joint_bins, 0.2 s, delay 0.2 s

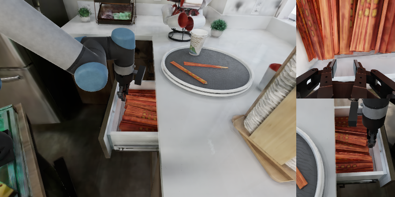R joints -204 -70 119 -136 -82 24, 516 -43 -53, 1 14 -99, -74 -66 -10, 35. Camera 277 -500 407, 47 56 -69, 78 -62 3

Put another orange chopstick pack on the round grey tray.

130 131 128 125 125 130 105
